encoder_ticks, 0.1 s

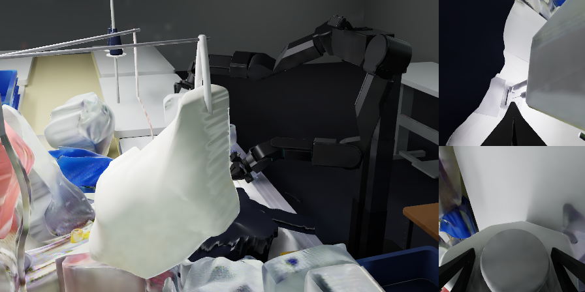R joints -56 38 5 -30 -69 -51 68, 553 -561 186, 45 25 -86, -89 0 -46, 92. L joints 18 1 -30 73 43 34 -20, 529 39 45, 79 -17 -58, 16 -87 46, 0. Camera 1052 1840 859, -25 -91 -34, -96 27 0
1407,2483,2101,1706,1264,1468,2821,92,2252,2056,1707,2880,2532,2432,1822,0

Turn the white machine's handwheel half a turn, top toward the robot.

1407,2481,2104,1703,1264,1464,2823,92,2252,2056,1707,2879,2532,2432,1822,0
